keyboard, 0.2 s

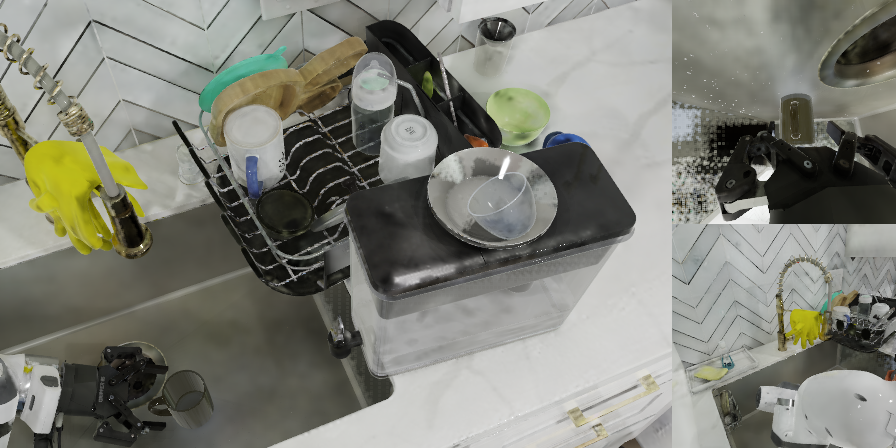R -275 1016 375, 85 51 10, -11 -1 99, 87. Camera 832, 0 82 57, 100 1 0

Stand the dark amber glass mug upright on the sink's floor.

> a11 r38 s1 q1 j3
